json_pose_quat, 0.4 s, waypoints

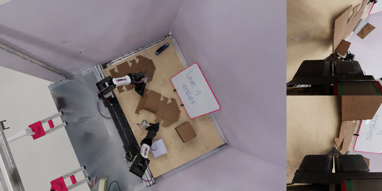R 298 -127 20, 60 52 -60, 64 14 76, 0. L 294 162 71, 22 -73 -64, 53 -47 71, 2. Camera 236 43 1490, 4 8 -100, 89 -45 0
{"right": {"position": [0.298, -0.127, 0.020], "rotation": [0.118, 0.495, 0.747, 0.429], "gripper": 0.000}, "left": {"position": [0.294, 0.162, 0.071], "rotation": [0.422, 0.856, 0.299, -0.017], "gripper": 0.002}}

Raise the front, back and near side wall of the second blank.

{"right": {"position": [0.322, -0.104, 0.045], "rotation": [0.119, 0.483, 0.743, 0.447]}, "left": {"position": [0.295, 0.162, 0.071], "rotation": [0.421, 0.856, 0.300, -0.016], "gripper": 0.000}}
